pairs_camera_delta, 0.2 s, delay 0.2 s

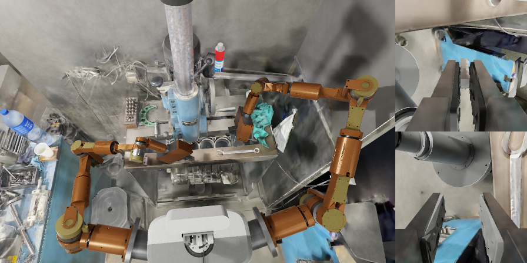R 179 51 1027, -20 80 56, 4 -57 82, 20. L -31 132 1071, 71 34 62, 71 -38 -59, 5. Camera 1084, -1 -49 -87

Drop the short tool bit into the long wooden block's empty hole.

R: position x=+0 y=+0 z=+0 | L: position x=-145 y=+19 z=+15 rotation rx=-4.7 ry=-24.5 rz=+14.9 grip=-5
